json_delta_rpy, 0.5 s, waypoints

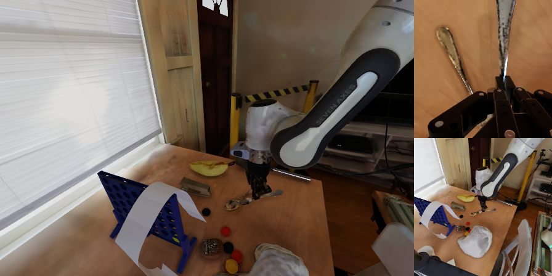R 521 -17 61, -3 1 -100, -67 74 3, 8. Camera 471 432 532, 41 -78 -47, -89 -44 -5

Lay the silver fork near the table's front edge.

{"arm": {"position": {"x": -75.5, "y": 17.1, "z": -7.8}, "rotation": {"roll": -0.7, "pitch": -1.7, "yaw": -41.7}, "grip": 0.00}}
